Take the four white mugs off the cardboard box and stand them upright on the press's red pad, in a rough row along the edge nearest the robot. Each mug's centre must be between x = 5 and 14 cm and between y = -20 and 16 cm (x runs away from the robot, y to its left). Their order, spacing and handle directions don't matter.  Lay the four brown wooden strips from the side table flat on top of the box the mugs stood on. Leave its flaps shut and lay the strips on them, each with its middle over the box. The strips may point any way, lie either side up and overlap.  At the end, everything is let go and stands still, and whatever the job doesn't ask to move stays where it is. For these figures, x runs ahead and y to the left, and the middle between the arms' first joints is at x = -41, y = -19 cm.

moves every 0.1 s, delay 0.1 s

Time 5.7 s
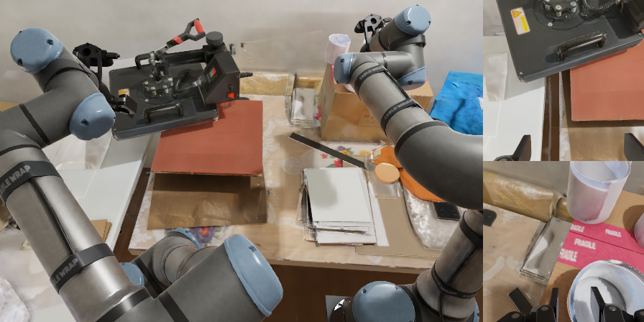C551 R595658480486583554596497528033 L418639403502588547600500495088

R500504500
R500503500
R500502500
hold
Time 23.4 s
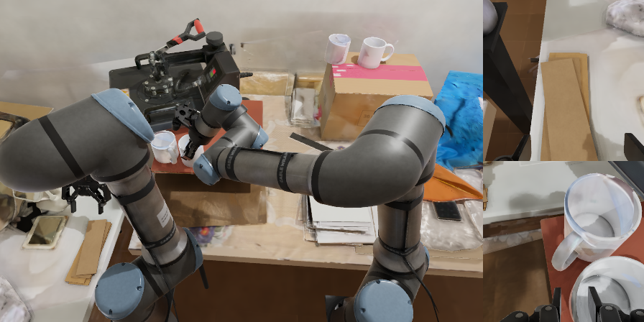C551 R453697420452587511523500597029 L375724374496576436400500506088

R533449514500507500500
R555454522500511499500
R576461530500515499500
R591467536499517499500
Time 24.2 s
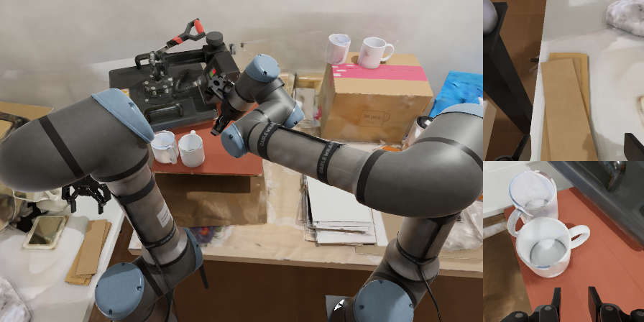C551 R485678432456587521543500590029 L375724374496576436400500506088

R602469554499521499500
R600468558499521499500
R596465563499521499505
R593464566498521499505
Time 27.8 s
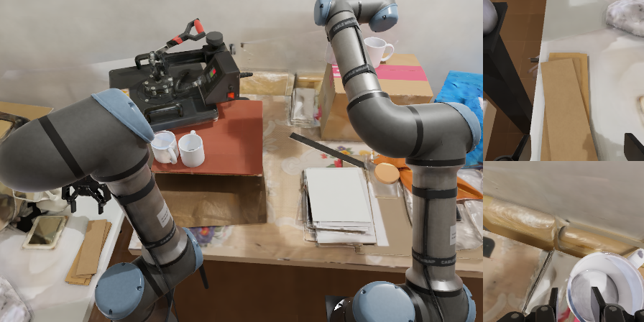C551 R585652520486590542596502528034 L375724374496576436400500506088

R497517507
R497517507
R497517507
R497515506
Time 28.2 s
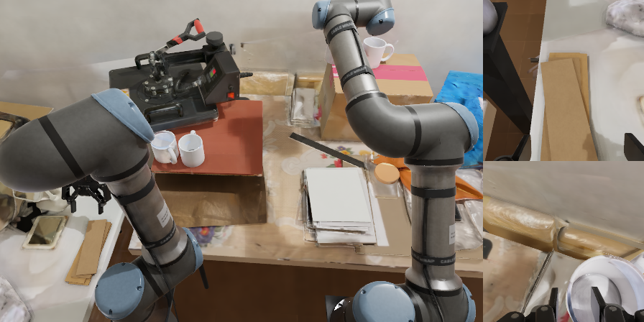C551 R585655522486590542596502528034 L375724374496576436400500506088

R497512504
R498508503
R498505501
R499504501
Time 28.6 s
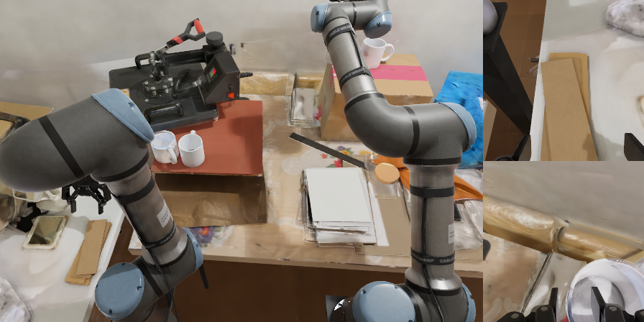C551 R584658523486590542596502528034 L375724374496576436400500506088

R499503500
R499502500
R499502500
hold
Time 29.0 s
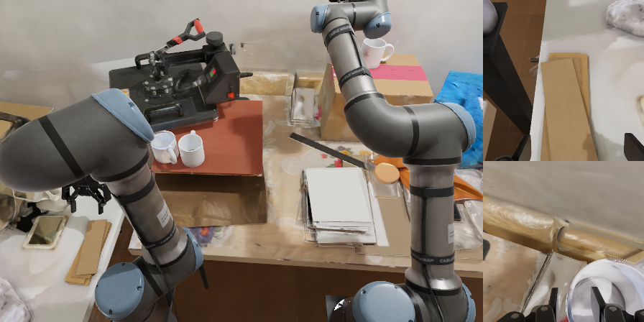C551 R584658523486590542596502528034 L375724374496576436400500506088

hold
hold
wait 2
R500499500500500500466
R500499499500500500466
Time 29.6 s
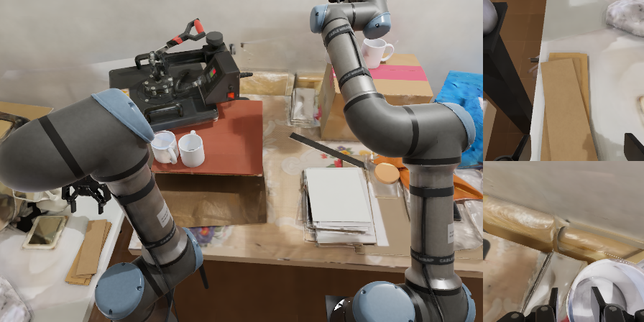C551 R584658523486590542596502528034 L375724374496576436400500506088

R500498499500500500466
R500498499
R500489499500500500478
R500480499500500500492
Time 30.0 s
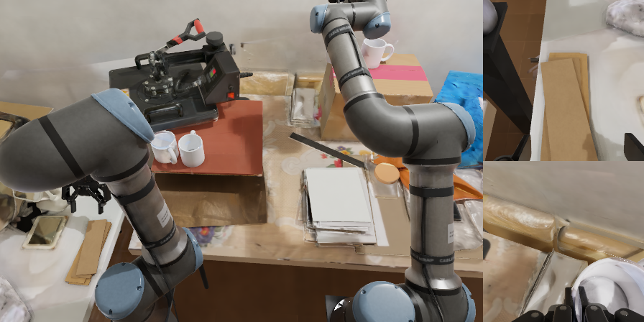C551 R584658523486590541596502528009 L375724374496576436400500506088

R494469492500500500491
R488462485501500500491
R472470466
R458477448
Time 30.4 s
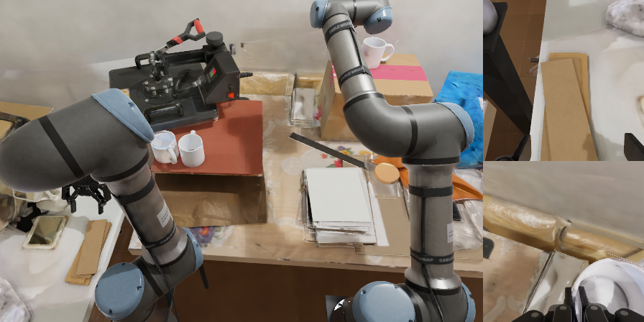C551 R582652521486590541596502528009 L375724374496576436400500506088

R446489433501497500491
R438500423501496500491
R435510418501493500491
R434517415502491500491
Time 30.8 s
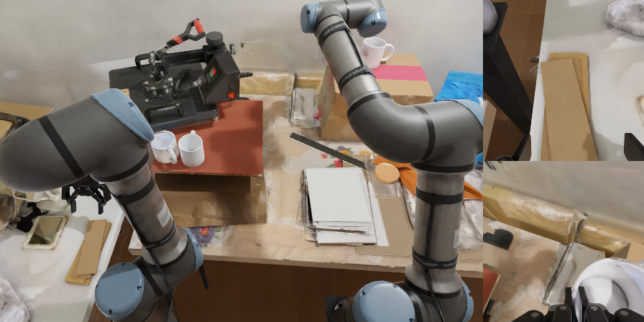C551 R568651505485590541595502530009 L375724374496576436400500506088

R433523414502490500491
R433526414502489501491
R433528415502488501491
R434529415503488501491
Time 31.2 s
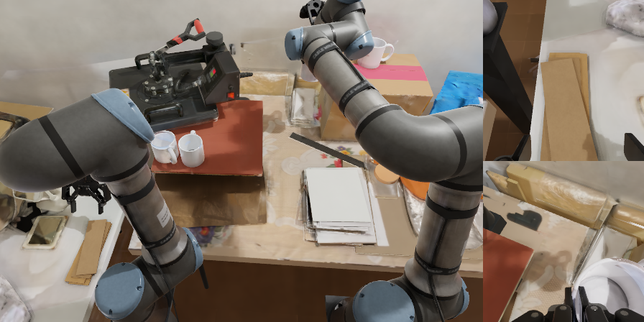C551 R551657485482590540592502538009 L375724374496576436400500506088

R433530416503487501491
R433530416503487501491
R431530418502487501491
R429530420502487501491
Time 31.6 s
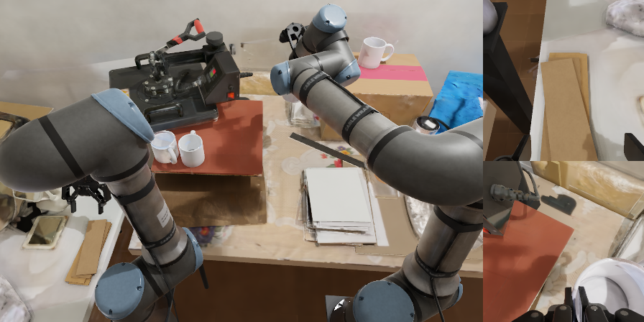C551 R534664466477589540588501548009 L375724374496576436400500506088

R427531422502487501491
R425531424502487501491
R422531428502487501491
R419532431502487501491
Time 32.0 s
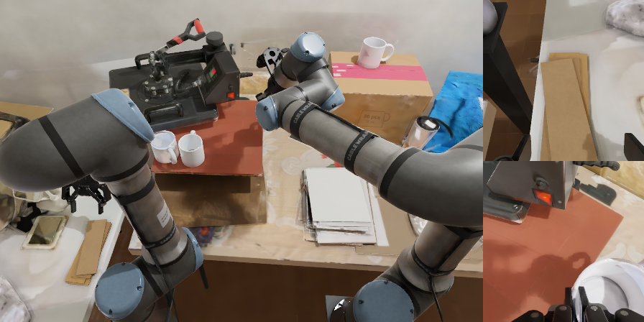C551 R515673447472588538582501558009 L375724374496576436400500506088

R415532436502487501491
R413532439503487501491
R413534444502488501491
R414536448502488501491
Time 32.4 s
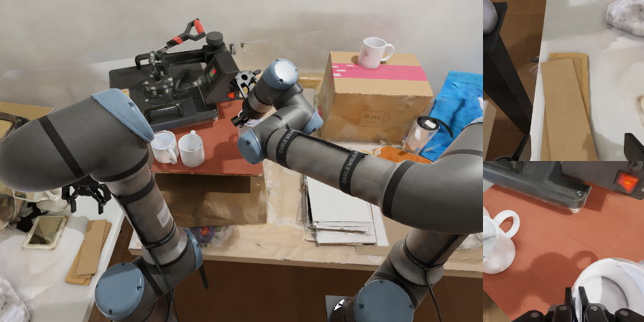C551 R494680433467587536575501566009 L375724374496576436400500506088

R428544458502491501491
R442550467501493501491
R462545478501496501491
R477539486
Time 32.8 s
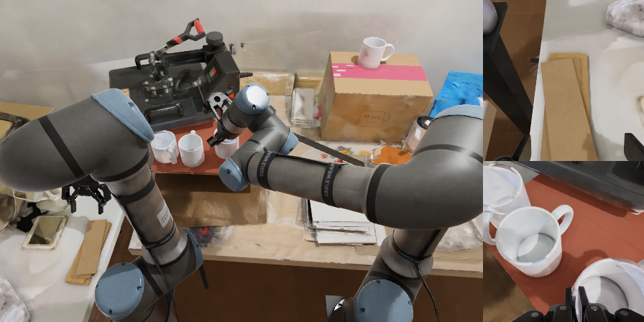C551 R477691423464587534570500572009 L375724374496576436400500506088

R488526493
R494516497
R497508499
R499503500
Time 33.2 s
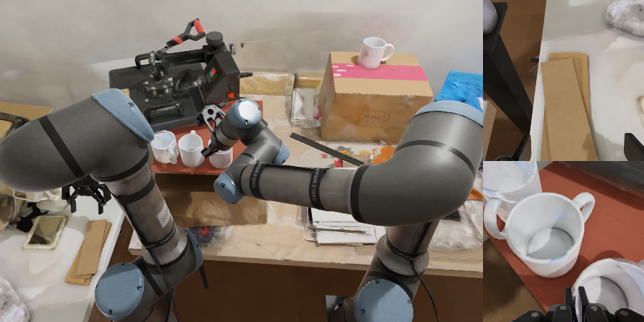C551 R474698421464587534569500572009 L375724374496576436400500506088

hold
hold
hold
hold
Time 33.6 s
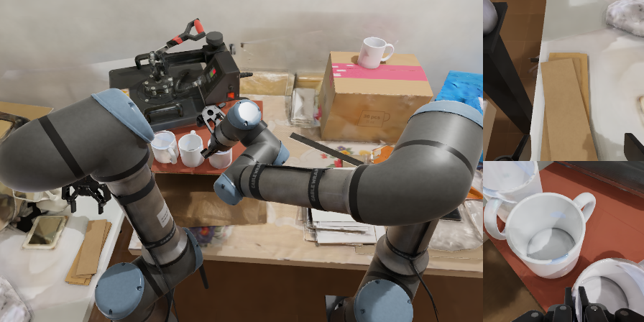C551 R474698422463586535569500572009 L375724374496576436400500506088

R500501499500500499520
R500501500500500499520
R500491500500500499520
R500481500500500499520
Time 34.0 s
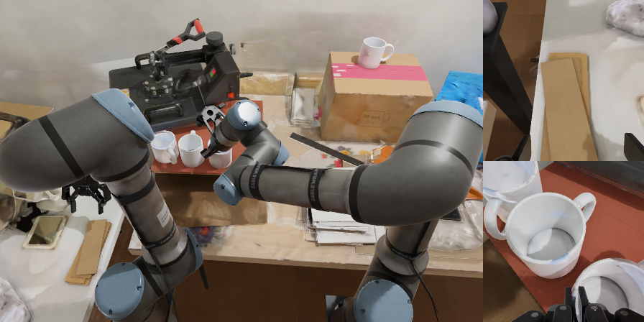C551 R474698421464587534569500572016 L375724374496576436400500506088

R505463503500501500513
R509447506
R531448517500505500500
R552453528500509500500
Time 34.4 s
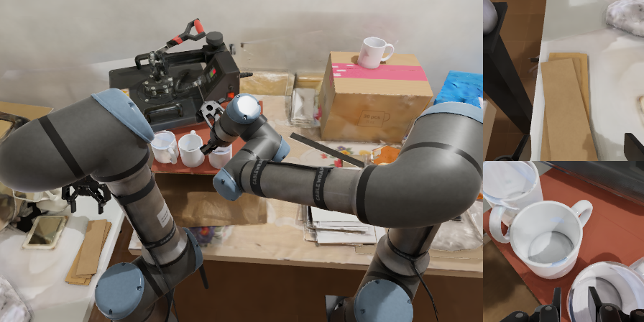C551 R476690422465587535570500572029 L375724374496576436400500506088

R571460540499512500500
R585465548499515500500
R592466553499516500500
R596467556499517500500
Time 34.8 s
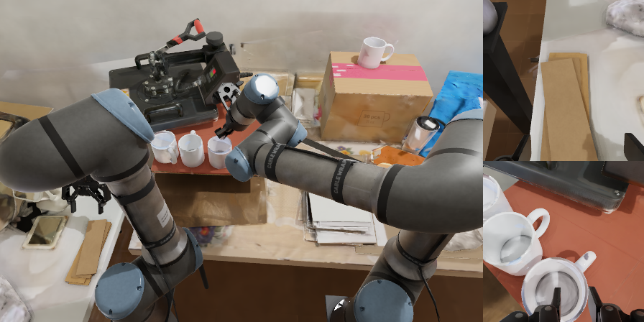C551 R493681432469587537577500564029 L375724374496576436400500506088

R597466559499517499500
R598465560499517499500
R597464562499517499505
R596463563499517499505
